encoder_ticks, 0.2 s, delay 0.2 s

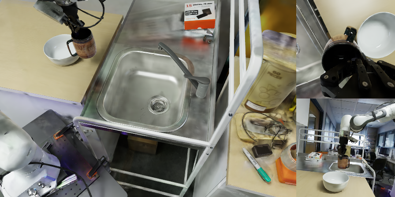R joints 10 -6 21 -124 6 120 17, 442 282 175, 0 7 -100, -17 98 7, 8. Camera 109 -500 809, 40 40 -82, 71 -71 0
2157,1984,2286,638,2121,3414,2247,8

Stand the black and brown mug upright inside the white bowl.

2220,2061,2365,738,2091,3396,2426,0
